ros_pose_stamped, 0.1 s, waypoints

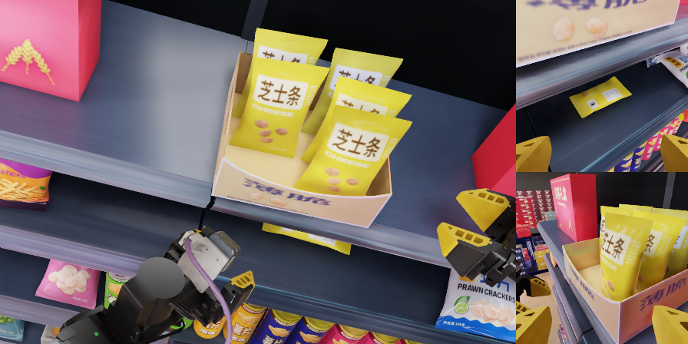R 308 -189 429, 49 87 0, 87 -49 -1, 62. L 270 81 247, 80 -57 -17, -58 -82 1, 68. Camera -174 155 984, 64 -10 -76, 13 -96 24
right_pose: {position: {x: 0.3076, y: -0.1891, z: 0.4290}, orientation: {x: -0.612, y: -0.356, z: -0.607, w: 0.361}}
right_gripper: {position: 0.0624}
left_pose: {position: {x: 0.2701, y: 0.0807, z: 0.2465}, orientation: {x: 0.730, y: -0.230, z: 0.613, w: 0.197}}
left_gripper: {position: 0.0680}

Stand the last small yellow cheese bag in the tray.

right_pose: {position: {x: 0.2837, y: -0.2103, z: 0.4274}, orientation: {x: -0.642, y: -0.299, z: -0.634, w: 0.309}}
right_gripper: {position: 0.0692}
left_pose: {position: {x: 0.2798, y: 0.0622, z: 0.2197}, orientation: {x: 0.720, y: -0.186, z: 0.644, w: 0.183}}
left_gripper: {position: 0.0690}
